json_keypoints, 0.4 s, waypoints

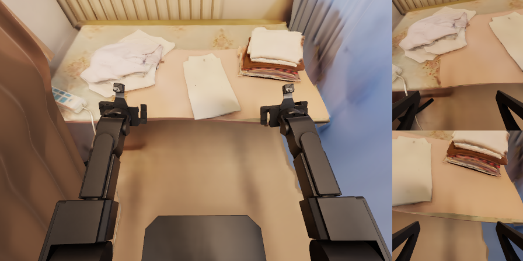R 614 -270 200, 84 -8 -54, 1 -98 17, 99. L 617 272 215, 86 9 -50, 1 -99 -16, 99. Base. Camera 218 26 710, 51 0 -86, -1 -100 -1
{"right": {"points": [513.5, -259.9, 264.8, 613.1, -211.2, 189.4, 614.7, -328.7, 210.1]}, "left": {"points": [513.9, 261.4, 275.0, 617.7, 213.2, 205.3, 616.5, 330.7, 223.8]}, "base": [0.0, 0.0, 0.000]}

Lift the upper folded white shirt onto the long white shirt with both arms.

{"base": [19.8, 3.8, -0.015]}
